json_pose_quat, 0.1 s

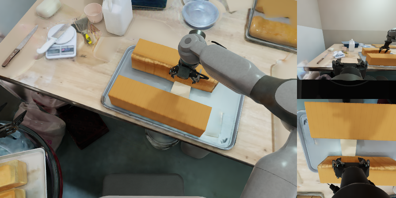R 624 -193 78, 18 -7 -98, 32 95 -1, 89. L 420 458 219, 90 -36 -26, -36 -93 3, 89. Camera 115 -34 935, 43 0 -90, 1 -100 0
{"right": {"position": [0.624, -0.193, 0.078], "rotation": [0.095, 0.160, 0.982, -0.018], "gripper": 0.089}, "left": {"position": [0.420, 0.458, 0.219], "rotation": [0.122, 0.782, -0.139, 0.595], "gripper": 0.089}}

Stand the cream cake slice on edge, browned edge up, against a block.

{"right": {"position": [0.625, -0.194, 0.070], "rotation": [0.095, 0.161, 0.982, -0.020]}}
